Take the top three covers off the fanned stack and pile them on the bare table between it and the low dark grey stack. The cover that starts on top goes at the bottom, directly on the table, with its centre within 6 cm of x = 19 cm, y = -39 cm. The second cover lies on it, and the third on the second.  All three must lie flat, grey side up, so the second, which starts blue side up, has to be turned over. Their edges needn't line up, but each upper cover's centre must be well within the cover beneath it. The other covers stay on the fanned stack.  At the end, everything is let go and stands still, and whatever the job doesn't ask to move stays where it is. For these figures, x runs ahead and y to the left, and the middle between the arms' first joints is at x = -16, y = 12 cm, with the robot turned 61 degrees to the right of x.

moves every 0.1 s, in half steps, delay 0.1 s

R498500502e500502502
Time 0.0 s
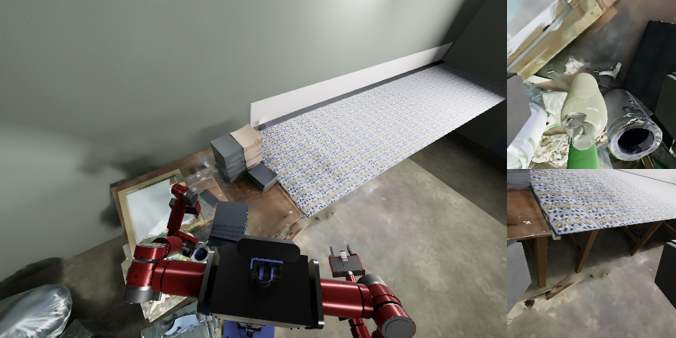C551 R628782341509538592596471503078e614748209 L415782382503600500599497490078e407760336

R491500507503500506500e500506504
R479502514505498512500e499512510
R470504523505498514500e500518516
R461502530506498520500e500524522
R449500537508496525500e500528526
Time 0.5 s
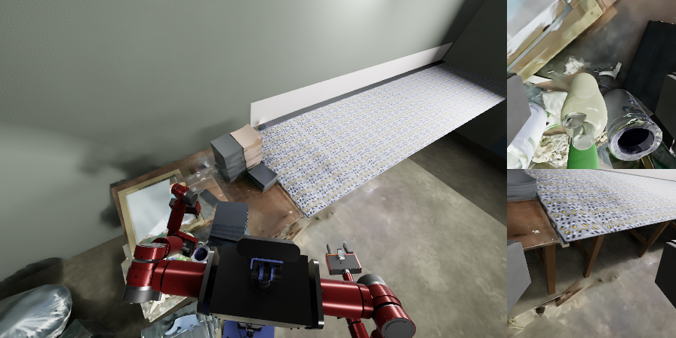C551 R623783345504535593598480503078e614751211 L415782382503600500599497490078e407760336

R442500542511494529500e499532532
R434498546509492531500e500534538
R426496549509492533500e500536544
R417490554509490535500e501538548
R413490555508486537500e501538554
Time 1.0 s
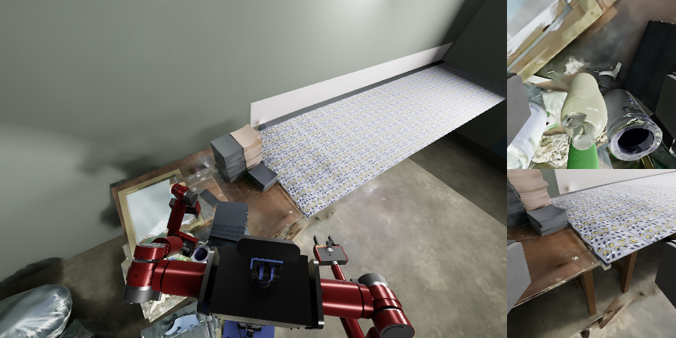C551 R605783357489526596599511509078e614760221 L415782382503600500599497490078e407760336

R405482555508484541500e500538560
R401480554506484542500e500536564
R394478552506482542500e501536570
R392476550504478540500e501532576
R394474548500476538500e506530580
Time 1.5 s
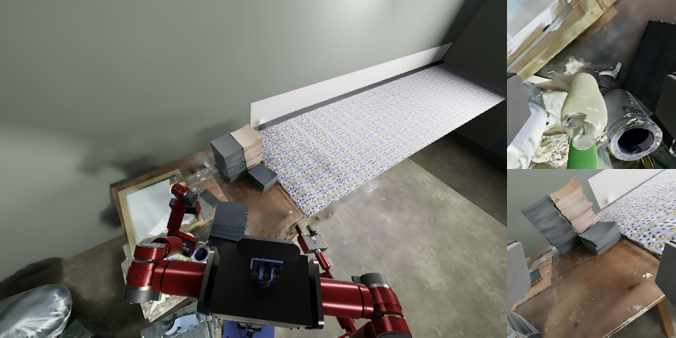C551 R574778372463510592581551527078e614770241 L415782382503600500599497490078e407760336

R394472542498476538500e504524582
R393470538495474537500e500520584
R393470534491472533500e502514588
R398474530491470529500e500510588
R404476525490470525500e496504587
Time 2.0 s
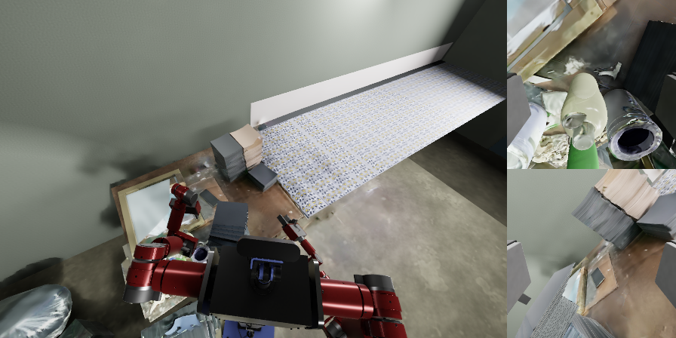C551 R548771381441500581552576538078e615775261 L415782382503600500599497490078e407760336

R410480525486472523500e498498589
R416482522484472520500e500492588
R423486519481474516500e498488587
R434490520481476512500e498482583
R440492520481476508500e500478580
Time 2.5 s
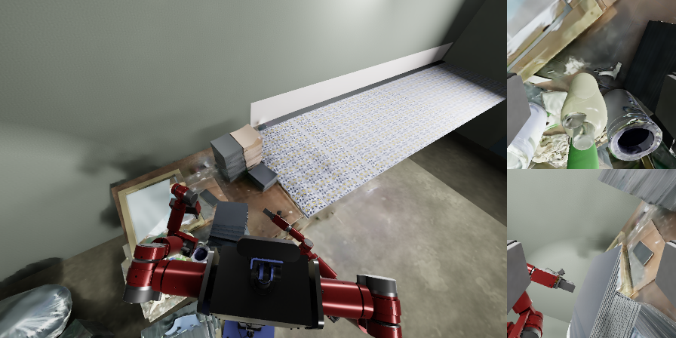C551 R523768387420498560523592533078e615772287 L415782382503600500599497490078e407760336

R448494521478480506500e499474576
R458496522478482504500e499472570
R466498523480484500500e498468566
R472500527480488498500e498466562
R478500526480490498500e499466556
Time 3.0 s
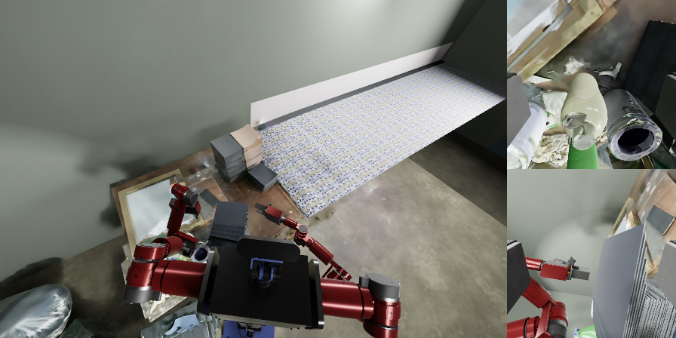C551 R512768393411508546516598514078e614765305 L415782382503600500599497490078e407760336

R486498525482492498500e499466550
R493498527484494496500e498468544
R494498527485496495500e498468540
R498496526487498495500e499470534
R500498522487500495500e499474528
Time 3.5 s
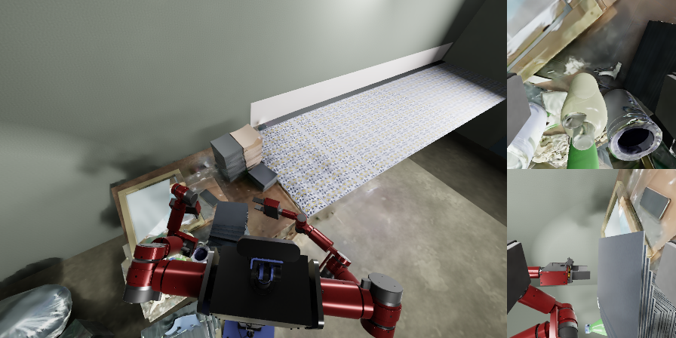C551 R510768400410518539519598498078e614757317 L415782382503600500599497490078e407760336

R500498520490500497500e498478522
R502498516492500497500e498482518
R501498510e499488512
R501498506e501494506
Re500498502
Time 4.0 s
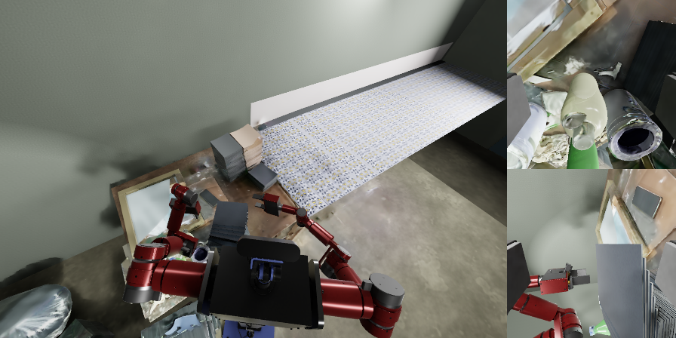C551 R510767404410522538521598492078e613752322 L415782382503600500599497490078e407760336

hold
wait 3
R490506503498502500500
R482514506
R478516504500504500500
R476516506
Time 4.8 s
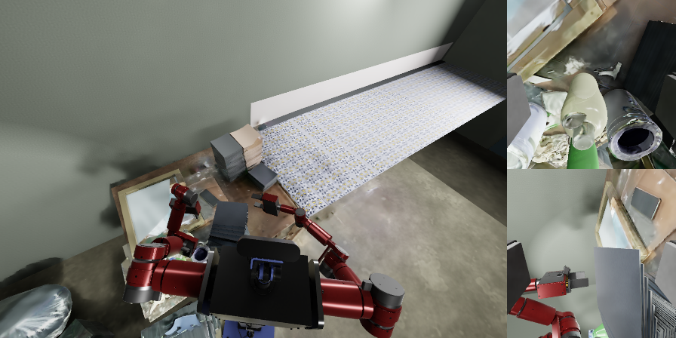C551 R508769405411522540521597491078e611752322 L415782382503600500599497490078e407760336

R482512502
R482510504498504500500
R478514506
R476516504500502500500
R476516506500504502500
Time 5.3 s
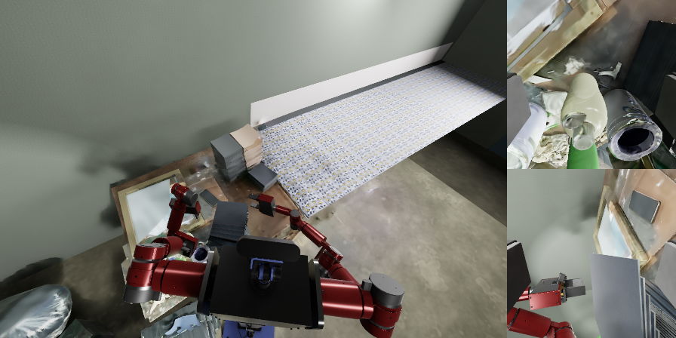C551 R503773407413523543521597490078e603752321 L415782382503600500599497490078e407760336

R482510504
R480506504
R477506510
R477502508
R477502508
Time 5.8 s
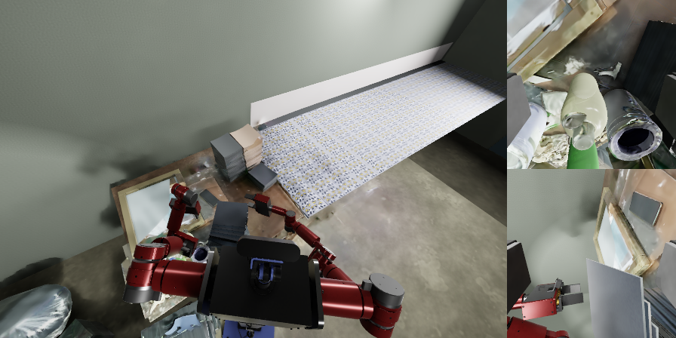C551 R498776409413522544520597490078e594750320 L415782382503600500599497490078e407760336

R475504510
R473502511
R480500506
R486482503500500500482
R492468503500500500482
